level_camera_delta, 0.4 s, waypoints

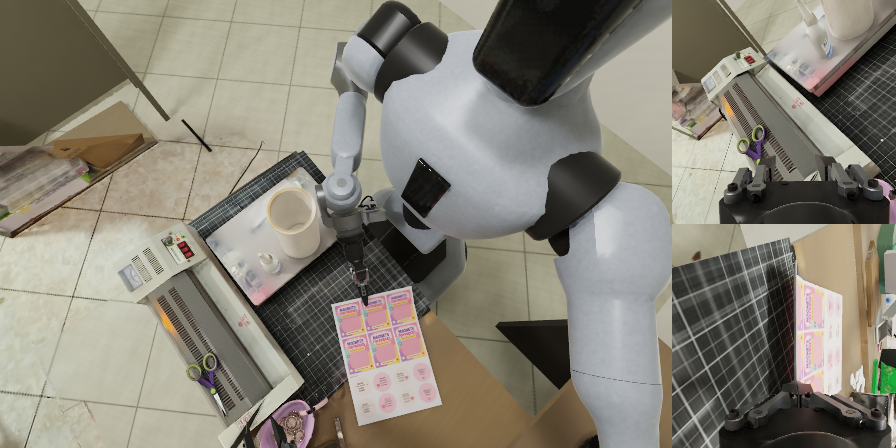R 75 876 62, 22 51 -83, 12 -86 -50, 1. L -137 692 -166, -43 69 58, 88 45 11, 44. Camera 904, 0 96 30, 100 0 0

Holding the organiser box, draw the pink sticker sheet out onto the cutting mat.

R500502500501500500499 L500501500500500500499
